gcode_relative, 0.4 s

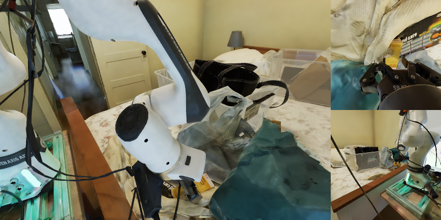R 426 -310 74, 45 1 -89, 16 98 9, 61. Camera 203 -547 534, 44 75 -50, 85 -52 -4

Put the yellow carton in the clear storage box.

G91 G1 X-0.1 Y0.8 Z-9.4 A0.0 B0.0 C0.0 S62.2
